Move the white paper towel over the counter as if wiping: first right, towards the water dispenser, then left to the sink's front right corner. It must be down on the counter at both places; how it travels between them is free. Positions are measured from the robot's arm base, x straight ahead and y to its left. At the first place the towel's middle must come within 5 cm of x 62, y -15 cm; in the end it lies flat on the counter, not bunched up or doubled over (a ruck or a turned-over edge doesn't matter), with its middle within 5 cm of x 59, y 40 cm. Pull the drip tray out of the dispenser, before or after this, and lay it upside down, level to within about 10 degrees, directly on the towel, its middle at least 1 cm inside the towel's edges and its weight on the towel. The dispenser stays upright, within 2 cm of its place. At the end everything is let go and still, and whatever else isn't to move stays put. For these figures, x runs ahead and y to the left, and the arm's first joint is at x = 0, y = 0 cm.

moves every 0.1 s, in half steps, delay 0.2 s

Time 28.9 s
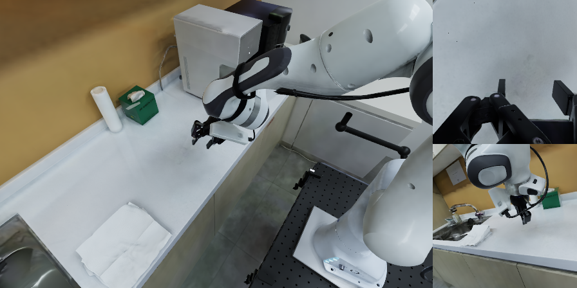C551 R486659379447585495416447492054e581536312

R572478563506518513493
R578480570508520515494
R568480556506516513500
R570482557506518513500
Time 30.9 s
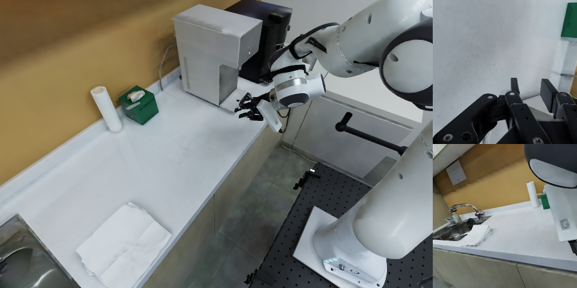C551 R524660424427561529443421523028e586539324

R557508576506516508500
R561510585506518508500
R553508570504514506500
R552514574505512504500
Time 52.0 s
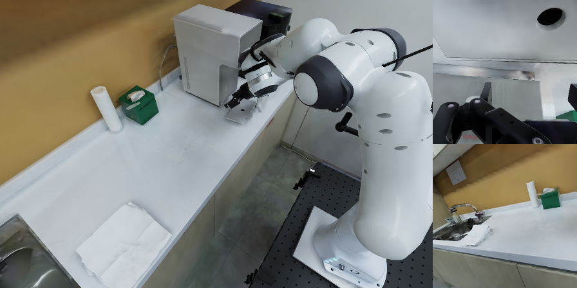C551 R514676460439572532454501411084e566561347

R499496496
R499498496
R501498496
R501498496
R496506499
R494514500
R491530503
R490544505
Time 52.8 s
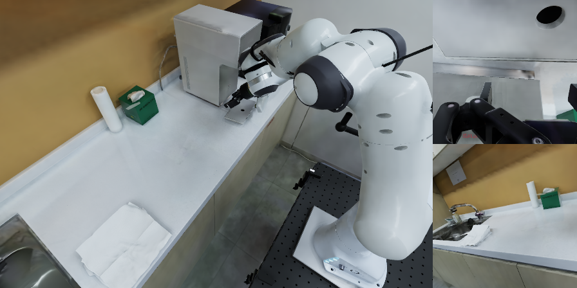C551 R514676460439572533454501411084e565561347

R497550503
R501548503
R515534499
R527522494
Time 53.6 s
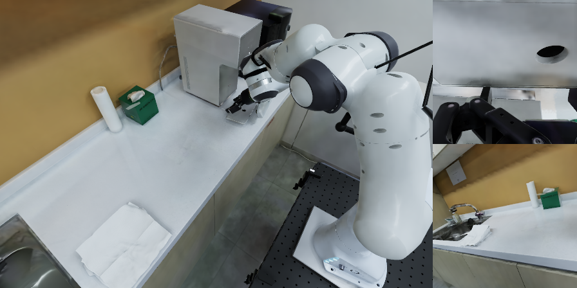C551 R518683458440572534451501413084e565562348

R567496450498512499500
R557492454500510500500
R547492459500508500500
R543494464498506499500
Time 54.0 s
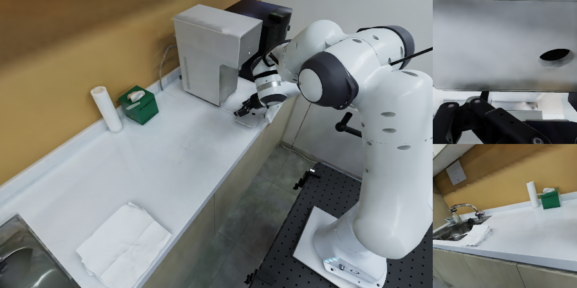C551 R528684454442572538446501416084e568559347

R540496467
R529498476
R526498477500502500500
R524498478
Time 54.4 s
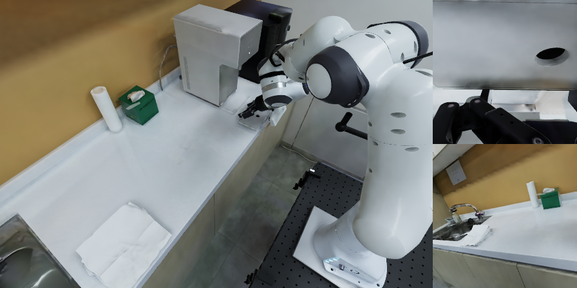C551 R533683450443572540443500418084e571555344

R524498478
R523498480
R523498480
R523498480
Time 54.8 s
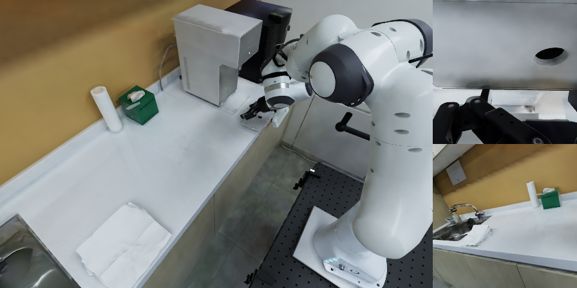C551 R536683448444572540443501418084e572554343

R518498483
R513498485
R508496488
R508498490
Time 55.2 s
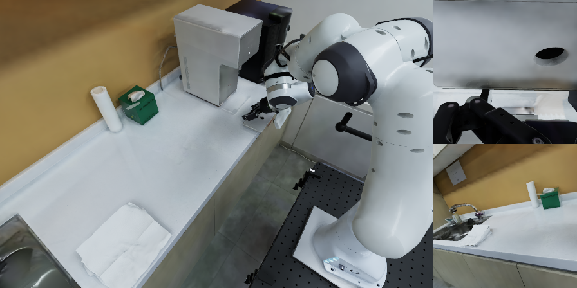C551 R538683447444572540442501418084e573553343

R505498491
R502498494
R497498495
R496498499
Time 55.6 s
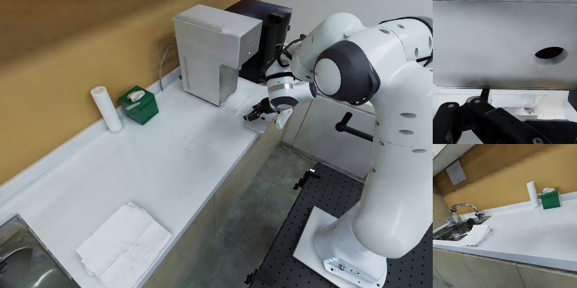C551 R539683446444572541442501418084e573553343

R496500501
R496500501
hold
hold
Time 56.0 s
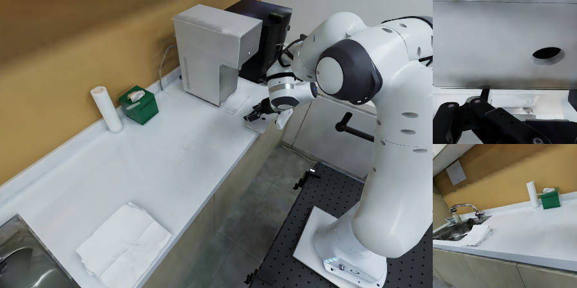C551 R539683446444572540442500418084e574552342

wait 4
R499482504
R498464506
R503434505496504505500
R508410502492510510500
R525416495484518522495
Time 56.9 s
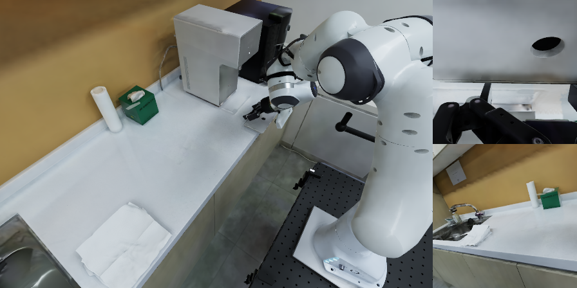C551 R538681446443571540443501418084e575551341

R538432487479524531495
R549456480476528536492
R552474477474528540500
R550482476474530542493
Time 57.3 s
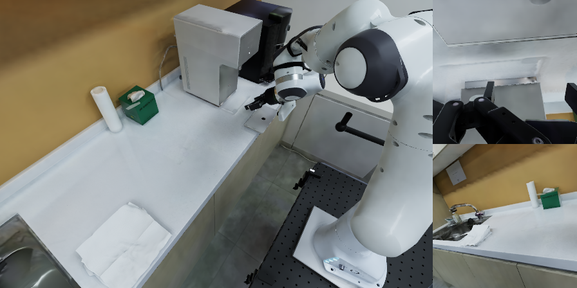C551 R541668448438566542436488424078e581546337

R545482479474530542500
R544482483474530542486
R541480484473530544489
R543480485473530544490
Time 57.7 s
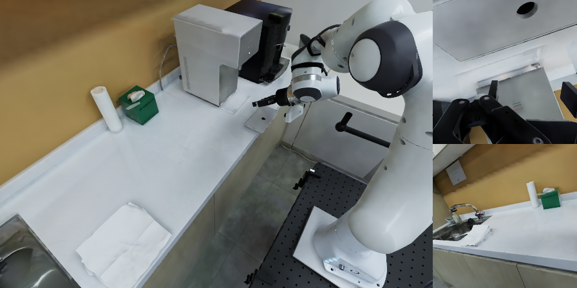C551 R548666446431558544432469434070e586544336

R545482483472530546500
R545486483472528546500
R545490483471526545500
R545494483470524547500
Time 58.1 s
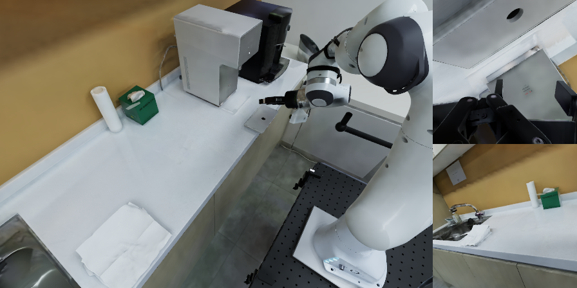C551 R555663444425546548434445450060e590544336

R545498483470522547500
R545504483470520547500
R547512486467520548500
R547520486467518548500
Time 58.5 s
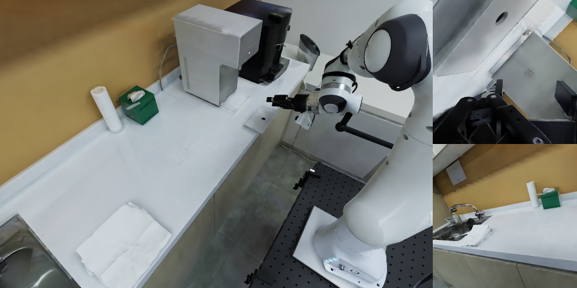C551 R561660441421536550443427462060e594544337

R546526488467514548500
R546530488467512548500
R548534488467512550500
R548538488467512550500
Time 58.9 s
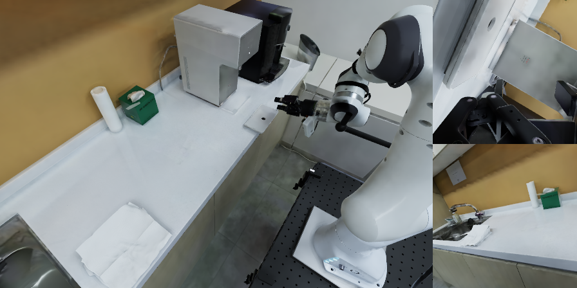C551 R568660439418522553460412475060e597546341

R546542488467510550500
R539566492471508545500
R530590497472506541500
R517582506478504529500
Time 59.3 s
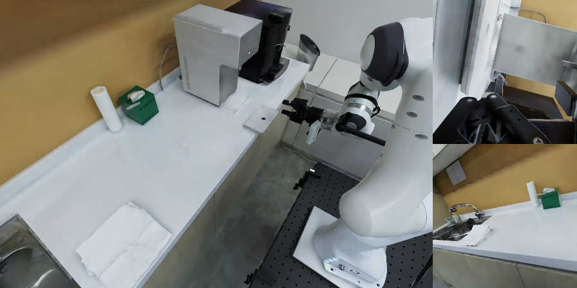C551 R576663435417507556485402490060e602553350

R499588515483500520500
R488584523487498515500
R483578526490498511500
R488562523491498510500
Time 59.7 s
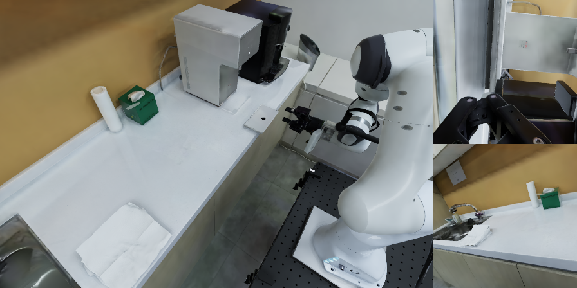C551 R578672434418501557495400496060e604561358

R484546524492498506500
R481532525492498504500
R479524527492498504500
R479522525492498504500
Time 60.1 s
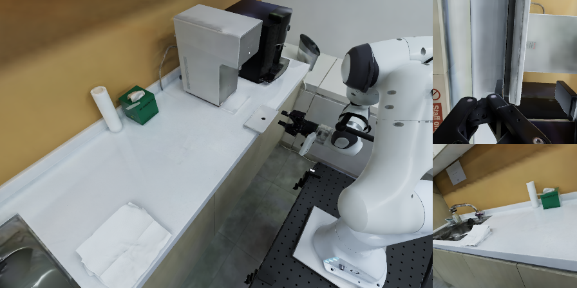C551 R575678436418500557498400497060e604567363

R482526523491498503500
R482528522489498501500
R482530522489498501500
R481532521489498501500
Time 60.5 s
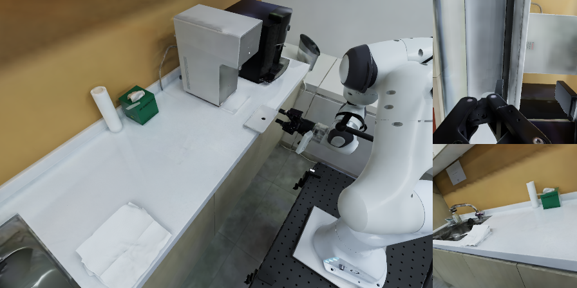C551 R572678439418497557500400495060e603568363

R481532519487498500500
R485534514488498498500
R490532511488498498500
R492532510488500498500
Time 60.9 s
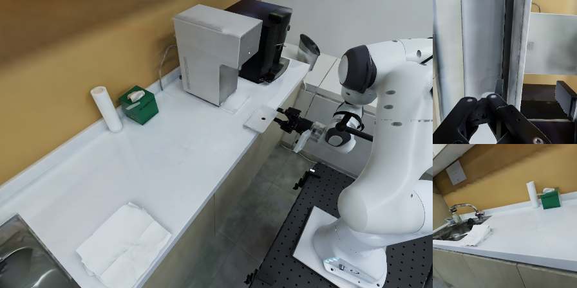C551 R571678440418497557500400495060e603569364

R494532511488500498500
R493532508488498498500
R494526506490498499500
R496518505494498500500
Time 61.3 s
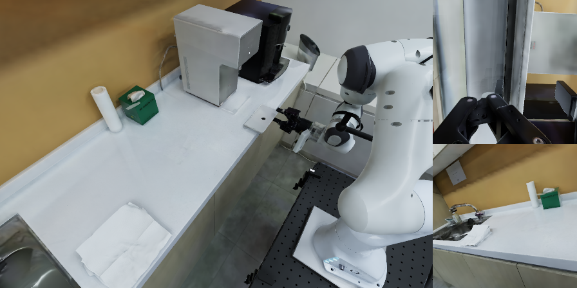C551 R570679441418498557500400497060e602569364

R501510504
R504504501
R504500499
R503498499
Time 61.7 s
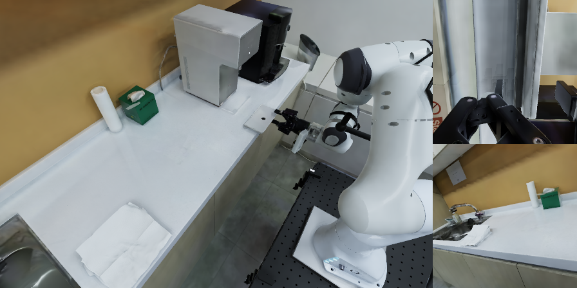C551 R569682442417500556500400500060e601571365

R501496498
R499496497
R499496497
R499496497
R499496497
R501496498
R501496498
R496496501500500500490
R492494504500500500490
R490494505500500500482
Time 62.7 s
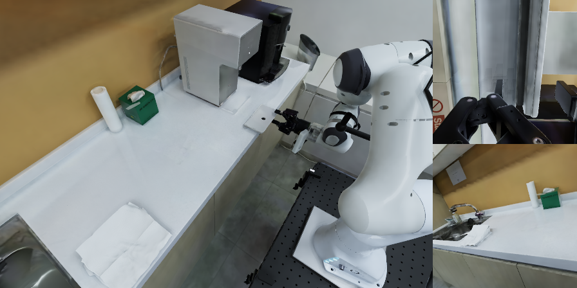C551 R570682442417500556500400500058e601571365

R489494507500500500490
R493496508500502500460
R496496507500502500460
R498496506500502500461
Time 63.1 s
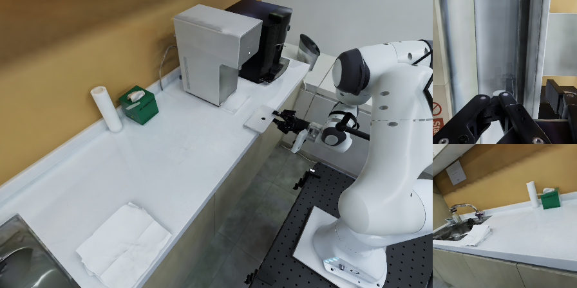C551 R568682442417500556500400500039e600571365

R499498504500502500470
R499498504500502500476
R499498504500502500476
R499498504500500500476
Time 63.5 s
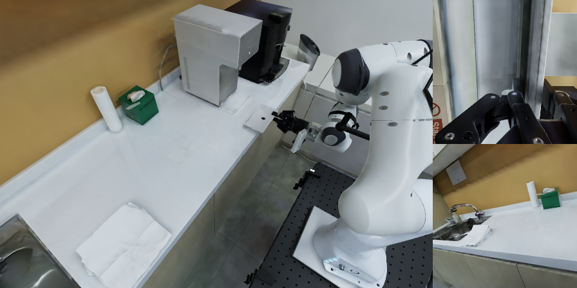C551 R568682442417500556500400500024e600571365

R499498502
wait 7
R503484499
R501472496
R487438487497498501490
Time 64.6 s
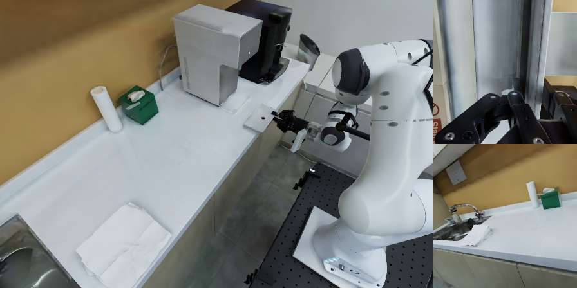C551 R568682443417500556499400500024e600570365

R471410478495496503490
R442390458486488504490
R414382442477482507490
R400402432469480511490
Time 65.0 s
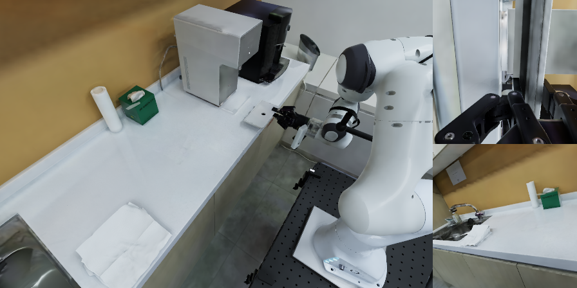C551 R567675444417500556501400501024e600566361

R399426429464478513490
R421456434469482511490
R428472437467482512490
R428478437462480513490
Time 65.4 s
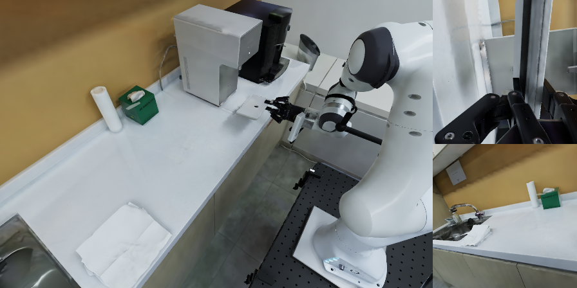C551 R553661438412502548505401515024e597554351

R442484447469484511490
R436482443467484512490
R429480439463482511490
R441484443467484510490
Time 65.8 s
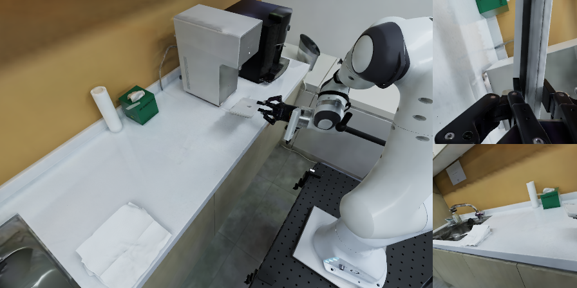C551 R544658432409504541510405531024e595550347

R436482437463484509490
R434482432460484508490
R445486438467486506490
R441484430464486507490
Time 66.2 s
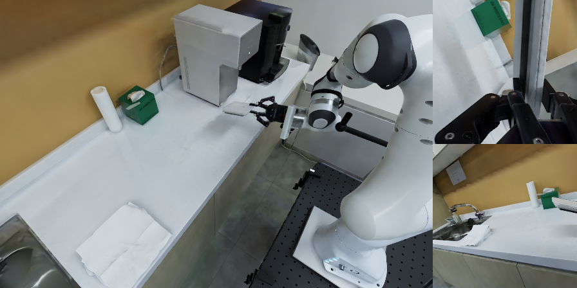C551 R533656425406506533512414550024e593548343

R438486425460486508490
R448488433465488505490
R446488428463486505490
R441486424458486505490
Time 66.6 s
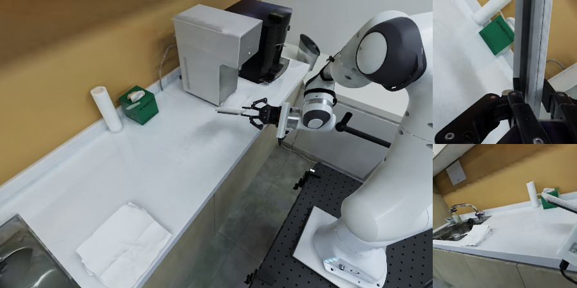C551 R524654418404507526512425565024e591546340

R450488433465488505490
R446486428463486505490
R441486424458486505490
R450488433465488505490
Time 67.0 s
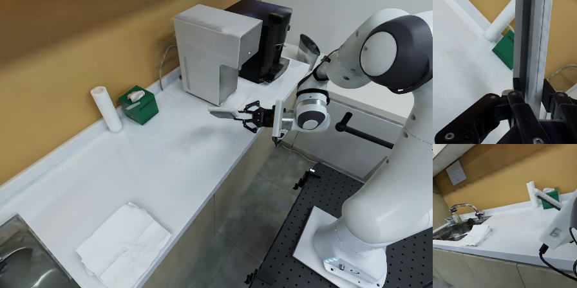C551 R516653410402509520510438578024e590544336

R446488428463488505490
R443488424458486505490
R452490434465488503490
R450488429461488504490
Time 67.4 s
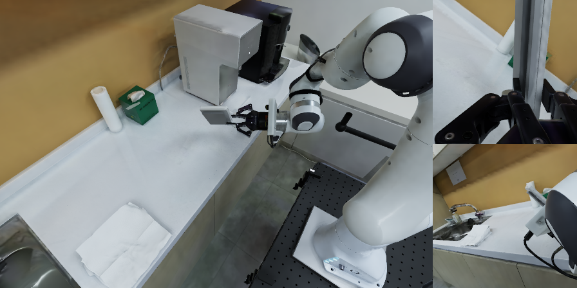C551 R509652403401510513507452587024e588543334

R447488424459488503490
R457490433463490503490
R452490428461490502490
R450490422457492503490
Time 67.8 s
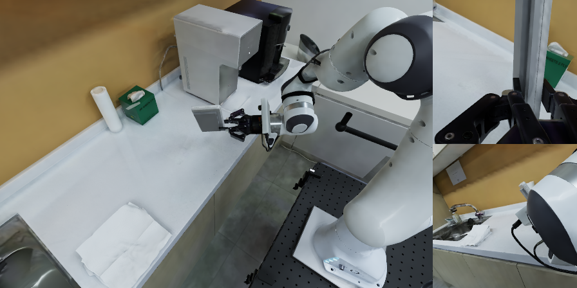C551 R500651393401510505502472596024e586542331

R457490433463494503490
R454490428461494504490
R452490423457494503490
R461492433463496503490
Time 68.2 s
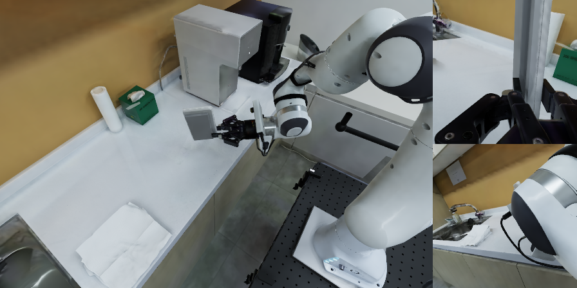C551 R493651384400510499498490599024e585541329

R458492427461496502490
R456492422458494501490
R464492431464496501490
R461492426460496500490
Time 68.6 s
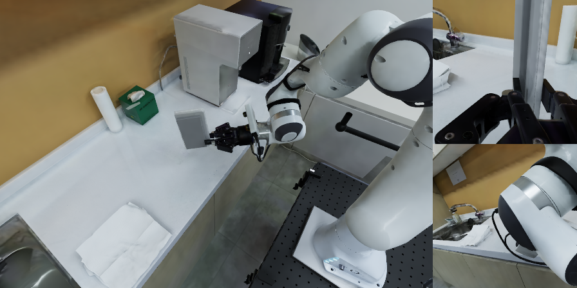C551 R488651375401509494495507600024e583541327

R461494420458496501490
R466494430462496500490
R466494424460496500490
R464494419458496499490
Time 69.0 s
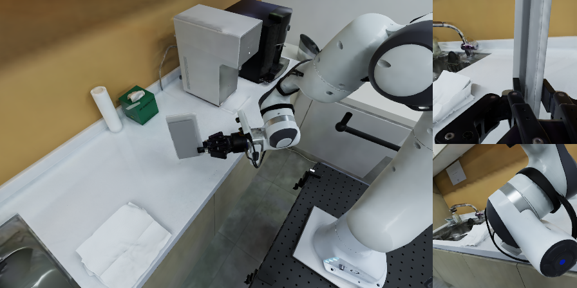C551 R481651364401508489491528596024e581540325

R471494429463498498490
R469496420461496498490
R469496416459496497490
R474496426463498496490
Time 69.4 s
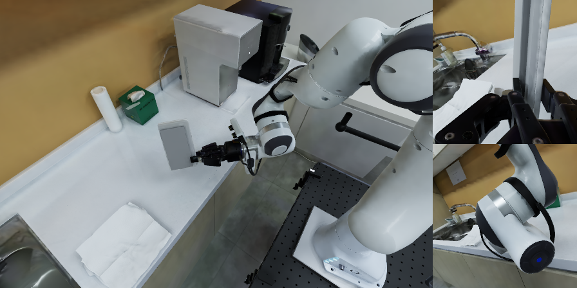C551 R476651354401507485490546588024e579540324

R473498422461498496490
R473498415459498495490
R476496425463498496490
R474498418461496496490
